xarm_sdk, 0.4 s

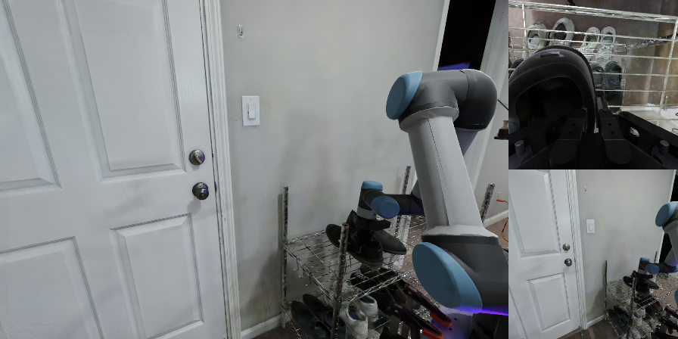R 445 -194 -65, 2 11 -99, 17 98 11, 7. Camera 45 625 524, 80 -54 -26, -57 -82 -3
arm.set_servo_cartesian([445.1, -194.5, -65.0, 173.9, 0.0, 170.2])
arm.set_gripper_position(74)

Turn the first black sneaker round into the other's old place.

arm.set_servo_cartesian([444.4, -195.2, 29.1, 173.8, -0.2, 170.2])
arm.set_gripper_position(0)
